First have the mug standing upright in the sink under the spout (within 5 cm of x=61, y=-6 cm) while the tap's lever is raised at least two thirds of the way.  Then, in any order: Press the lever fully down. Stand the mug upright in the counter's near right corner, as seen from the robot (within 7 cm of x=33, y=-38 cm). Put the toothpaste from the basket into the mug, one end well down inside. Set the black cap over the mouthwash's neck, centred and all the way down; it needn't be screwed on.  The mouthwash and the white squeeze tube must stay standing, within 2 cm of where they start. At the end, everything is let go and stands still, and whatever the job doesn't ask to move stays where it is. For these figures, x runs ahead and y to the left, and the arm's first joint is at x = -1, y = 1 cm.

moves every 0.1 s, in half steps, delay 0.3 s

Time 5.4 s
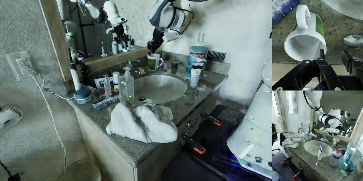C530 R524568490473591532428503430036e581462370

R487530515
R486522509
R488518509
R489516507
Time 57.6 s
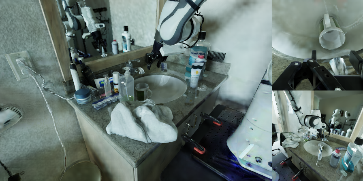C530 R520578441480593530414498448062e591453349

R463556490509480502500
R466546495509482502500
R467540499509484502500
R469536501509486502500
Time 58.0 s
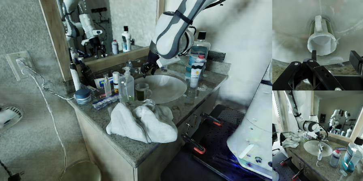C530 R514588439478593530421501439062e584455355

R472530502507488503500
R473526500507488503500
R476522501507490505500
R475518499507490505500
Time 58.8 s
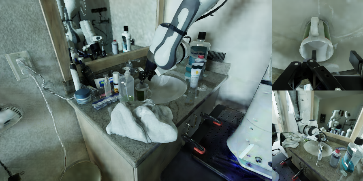C530 R510597439476592531426503433062e577459362

R483502498505494505500
R483500496505494505500
R485498495505494505500
R485498495505494503500
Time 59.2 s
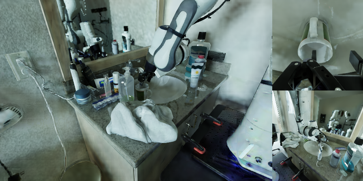C530 R510599439475592531427503432062e575460363

R489500494503496503500
R493502495
R497502495
hold
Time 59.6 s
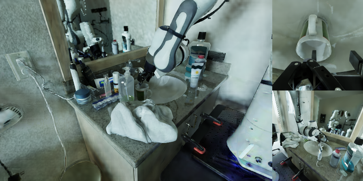C530 R508599439474591532428504430062e575461363

R504500499
R506498499
R504498499
R503498497
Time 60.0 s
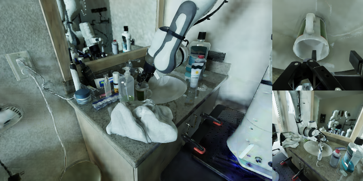C530 R507599439473591532429504430062e575461364

R501498496
R501498496
R501498496
R502496498
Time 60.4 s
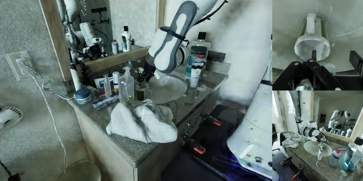C530 R508599439473591532428503430062e575461364

R500496498
R500496500
R500496500
R485516516500500500474
R470536531500500500474
R460550542500500500477
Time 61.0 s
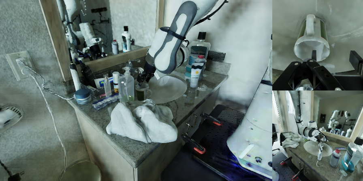C530 R508599439473591532428503430062e574461364

R456566549500500500487
R456574551
R461574546
R466564540
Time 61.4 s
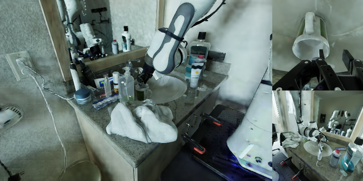C530 R505602441473591532428503430036e572464367

R470556533
R475548528
R479542525
R482538522
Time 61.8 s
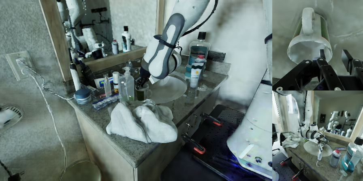C530 R502610445473591532429503430036e567469372

R484536520
R484536520
R486536520
R485532518
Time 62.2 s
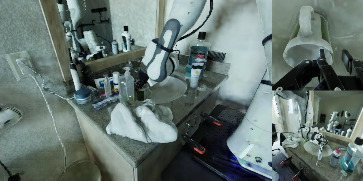C530 R500613446473591532429503430036e564473375

R487526517
R489520515
R489516515
R491514514
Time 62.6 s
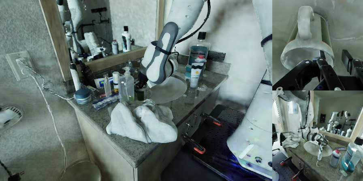C530 R500616447473591532429503430036e563474376

R490516512
R492516512
R495512507
R497506505
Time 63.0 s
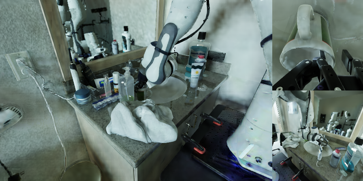C530 R499616447473591532429503430036e562475377

hold
hold
R500496500
R502496498
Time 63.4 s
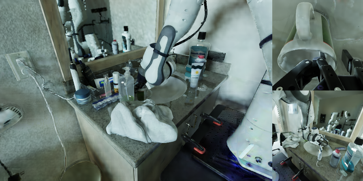C530 R498618448473591532428503430036e561477378

R502498498
R503498497
R503498497
R503498497
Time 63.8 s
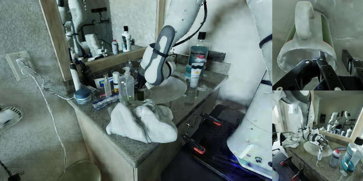C530 R498618449473591532428503431036e561477378

R503498497
R503498497
R503498497502498498464
R503498497502498498464
R503498497500498498467
R503498497500500500478
R503498497500500500488
R503498497500500500492
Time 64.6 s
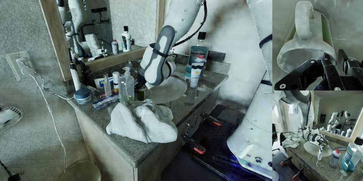C530 R498618449473591532428503430013e561477378

R518474482500500500492
R533450466502500500492
R559424442503500503492
R576400426507500505492
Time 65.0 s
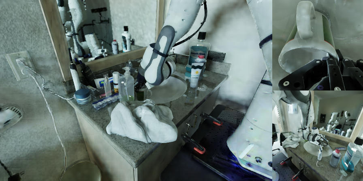C530 R498618448473591532428503430009e562476377

R574370435507500505492
R566346444505500505492
R551328464
R536366480
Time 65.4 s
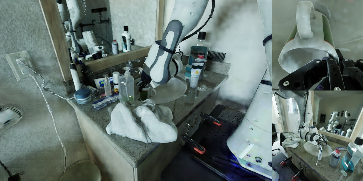C530 R508608439472590534428503430009e570466369

R541364489
R550364493502502498492
R558354495
R569340495502504500492
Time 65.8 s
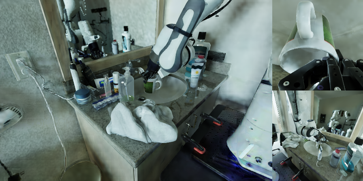C530 R512591436470589534428502431009e582457357

R574334492502506500492
R582334492502508500492
R587338493502508500492e623502360
R596344497502508500492e616514368
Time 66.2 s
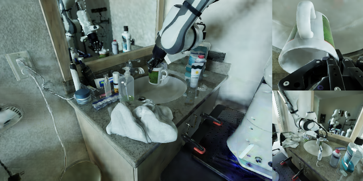C530 R520573436471589535426503433009e596451341

R602350500504508499492
R613364503504508499492
R625374507506508499492
R626400513505506497492
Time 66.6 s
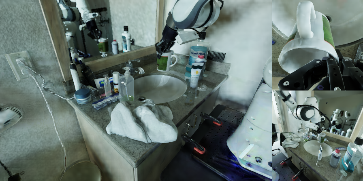C530 R532552435473590535423501436009e610451324

R622422516505506495492
R615438518505506495492
R584454518505504495492
R584462520507504494492
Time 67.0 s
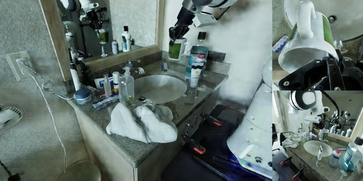C530 R548538435472589536421500439009e621455311

R591468523505504493492
R606470526505504493492
R591470523505504493492
R593470524505504493492
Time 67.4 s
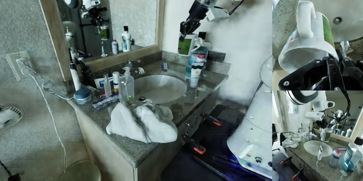C530 R559535436472589536420499440009e625458305

R597472523505504493492
R610474527505506493492
R593474524505504493492
R597472523505504493492
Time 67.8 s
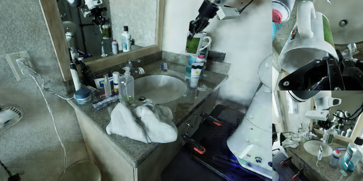C530 R570534438472589536419499441009e626460303

R600472525504504491492
R613472528504506491492
R596470526504506491492
R600470527504506491492
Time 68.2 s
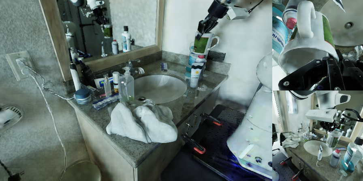C530 R581535439472589537419499442009e627461300

R605472528504504491492
R618474531502504491492
R600474527502504491492
R596492528502504491492
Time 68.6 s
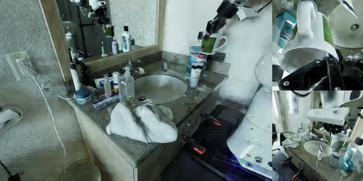C530 R592535441473588538418500443009e628462299

R594510526502504489492
R596524528502504489492
R586546528502502489492
R572562527504502489492
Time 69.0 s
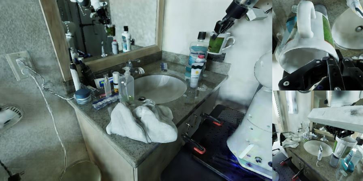C530 R602536442472588538418499443009e629462299

R555568527504502489492
R541574526506500489492
R532574526506500489492
R528568525506500490492
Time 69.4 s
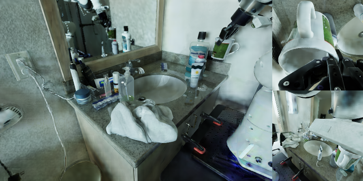C530 R610546442472589537418498443009e630461303

R526544525506500490492
R526534527506500490492
R527524529506500490492
R527522529507502492492
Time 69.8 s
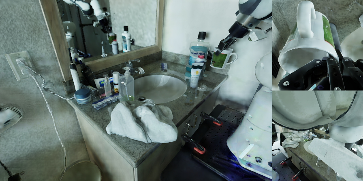C530 R610559441472589536419499441009e630459308

R526520527507502492492
R525514527505502493492
R525510527505502495492
R525506529507502494492
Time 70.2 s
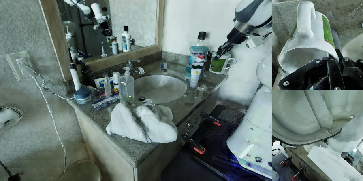C530 R611566441473589536419500441009e631458312

R525504529507502494492
R523504530507502494492
R523500528505502495492
R523494530505502495492
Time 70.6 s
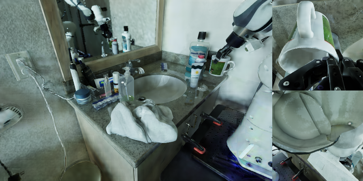C530 R611569441473589536420500440009e631457315

R523490530507502494492
R523486530507504494492
R523484530507504496492
R523484530507504496492
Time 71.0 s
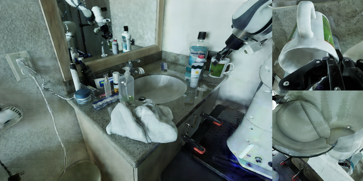C530 R611571441473590535420500440009e631457316

R520486526505502497492
R517488521
R511492514
R506496507
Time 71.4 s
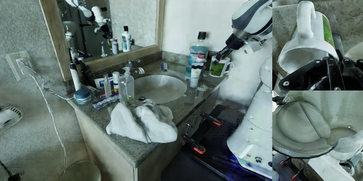C530 R612570443474589538419502441009e631457317

hold
hold
hold
hold
